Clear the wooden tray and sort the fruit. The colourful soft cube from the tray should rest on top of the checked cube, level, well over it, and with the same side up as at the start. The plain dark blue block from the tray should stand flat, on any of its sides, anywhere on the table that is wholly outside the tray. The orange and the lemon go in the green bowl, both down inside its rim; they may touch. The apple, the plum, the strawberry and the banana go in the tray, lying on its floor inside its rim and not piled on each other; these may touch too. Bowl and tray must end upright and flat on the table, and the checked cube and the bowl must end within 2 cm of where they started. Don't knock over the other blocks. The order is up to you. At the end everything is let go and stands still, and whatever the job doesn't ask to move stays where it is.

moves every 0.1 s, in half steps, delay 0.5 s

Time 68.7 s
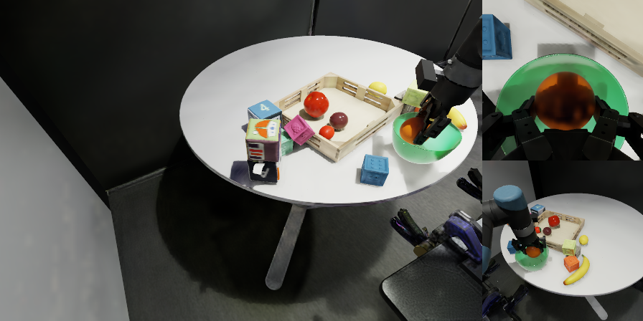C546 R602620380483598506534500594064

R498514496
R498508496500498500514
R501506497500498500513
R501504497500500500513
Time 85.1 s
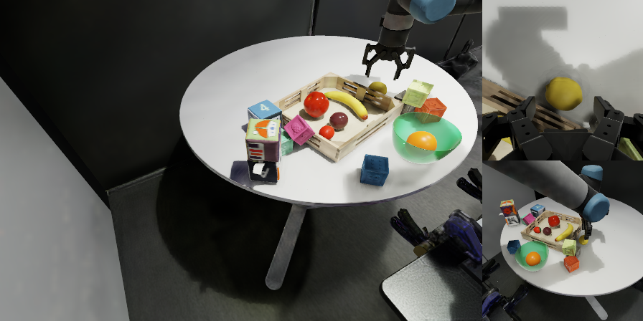C546 R604619450500600500592500460071

R499528498
R499524498
R499522498
R499522498
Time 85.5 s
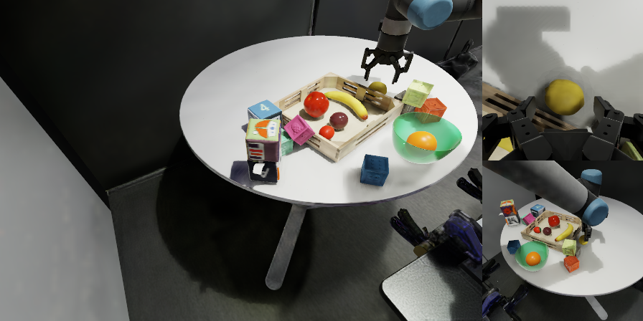C546 R604623450500600500592500460071

R499520498
R499516498
R498512496
R498508496
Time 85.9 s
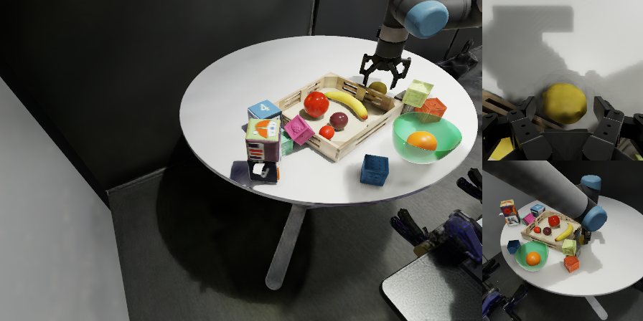C546 R604627450500600500592500460071

R498504496
R499502498500500500462
R499498498500500500462
R499498498500500500460
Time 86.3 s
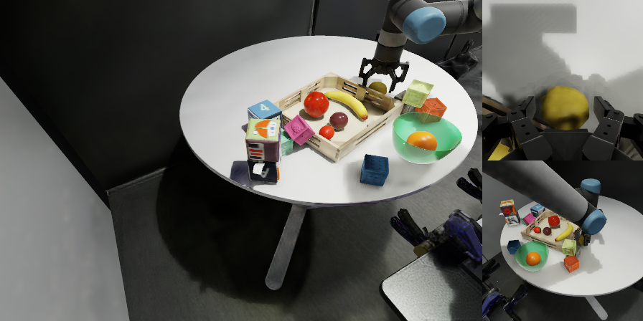C546 R604630450500600500592500460071

R500498500500500500460
R500498500500500500460
R500498500500500500460
R499498498500500500460
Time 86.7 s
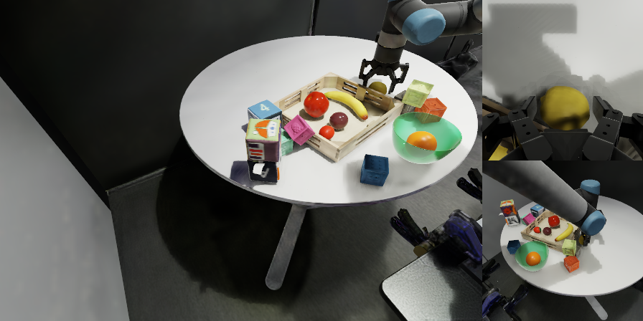C546 R604630450500600500592500460053

hold
hold
hold
hold
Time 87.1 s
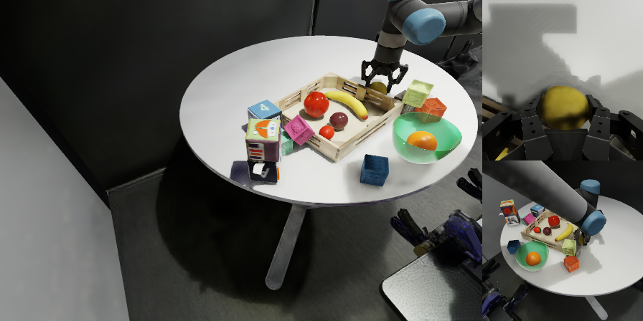C546 R604630449500600500592500460050

R500484500
R500472500
R499434494500498500490
R499404489500494500490
R501392464503478501490
R501404442503464501490
R501420420504456500490
R501428415504456498490
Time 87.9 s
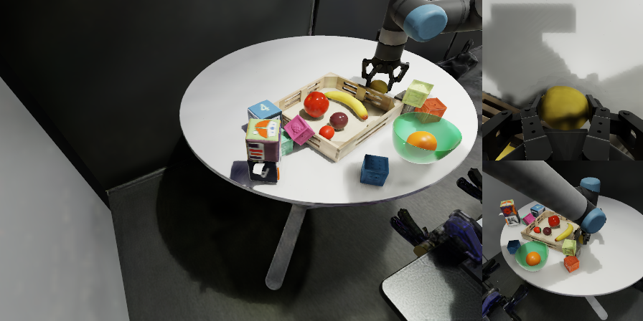C546 R604626449500600499592500460050

R502434408504456498490
R501432411504454500490
R502432408504456500490
R503432410504456500490
